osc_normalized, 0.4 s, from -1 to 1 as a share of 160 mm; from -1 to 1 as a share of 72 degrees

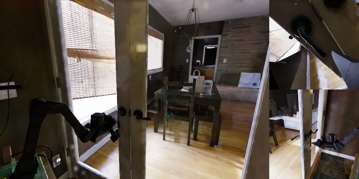R 489 48 133, 93 31 -18, 13 -76 -63, 68. Camera 27 -608 546, 68 70 -22, 71 -70 0

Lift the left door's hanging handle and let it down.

[0.115, 0.029, 0.016, 0.004, -0.002, 0.000, -0.57]
